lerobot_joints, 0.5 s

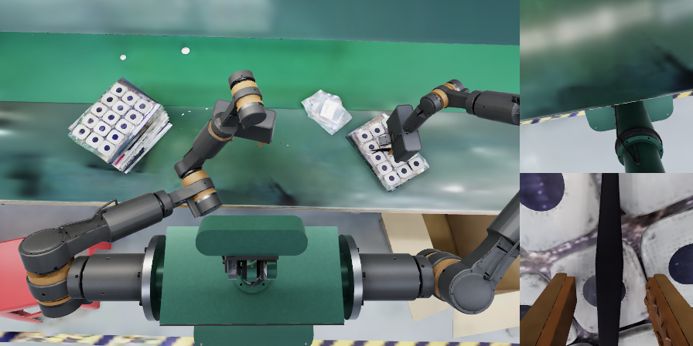R joints 20 50 118 90 -68 43 -62, 413 -434 50, 1 1 -100, 100 7 1, 26. L joints -137 -138 134 -87 -15 148 -61, 357 19 228, 0 -1 -100, -22 -97 1, 72. Camera -45 -5 1122, 33 -1 -94, 0 -100 1
{"right_j1.pos": 20.4, "right_j2.pos": 49.9, "right_j3.pos": 118.1, "right_j4.pos": 90.3, "right_j5.pos": -67.7, "right_j6.pos": 43.1, "right_j7.pos": -62.5, "right_grip.pos": 37, "left_j1.pos": -136.7, "left_j2.pos": -138.2, "left_j3.pos": 133.9, "left_j4.pos": -86.7, "left_j5.pos": -15.1, "left_j6.pos": 147.9, "left_j7.pos": -60.8, "left_grip.pos": 100}

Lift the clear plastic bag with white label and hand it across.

{"right_j1.pos": 25.3, "right_j2.pos": 48.8, "right_j3.pos": 119.9, "right_j4.pos": 90.7, "right_j5.pos": -65.8, "right_j6.pos": 49.2, "right_j7.pos": -64.0, "right_grip.pos": 78, "left_j1.pos": -136.7, "left_j2.pos": -138.2, "left_j3.pos": 133.9, "left_j4.pos": -86.7, "left_j5.pos": -15.1, "left_j6.pos": 147.9, "left_j7.pos": -60.8, "left_grip.pos": 100}
